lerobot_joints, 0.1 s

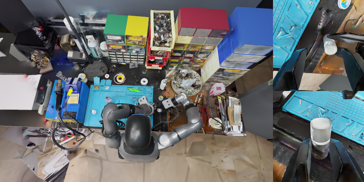R joints -97 -78 115 12 68 -38 81, 212 -137 48, -36 68 -64, 88 47 0, 23. L joints -159 29 -116 -25 111 -18 26, 201 -87 97, 25 -42 -87, 50 -72 49, 50. Camera -30 11 1007, 36 2 -93, 5 -100 0
{"right_j1.pos": -97.5, "right_j2.pos": -78.0, "right_j3.pos": 115.4, "right_j4.pos": 12.2, "right_j5.pos": 67.6, "right_j6.pos": -38.1, "right_j7.pos": 80.9, "right_grip.pos": 28, "left_j1.pos": -159.1, "left_j2.pos": 29.1, "left_j3.pos": -115.9, "left_j4.pos": -24.6, "left_j5.pos": 111.1, "left_j6.pos": -17.8, "left_j7.pos": 25.6, "left_grip.pos": 61}

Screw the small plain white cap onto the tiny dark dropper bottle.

{"right_j1.pos": -93.2, "right_j2.pos": -79.2, "right_j3.pos": 115.0, "right_j4.pos": 12.5, "right_j5.pos": 71.9, "right_j6.pos": -41.5, "right_j7.pos": 79.0, "right_grip.pos": 9, "left_j1.pos": -164.5, "left_j2.pos": 30.5, "left_j3.pos": -126.5, "left_j4.pos": -28.1, "left_j5.pos": 112.5, "left_j6.pos": -6.8, "left_j7.pos": 23.7, "left_grip.pos": 62}
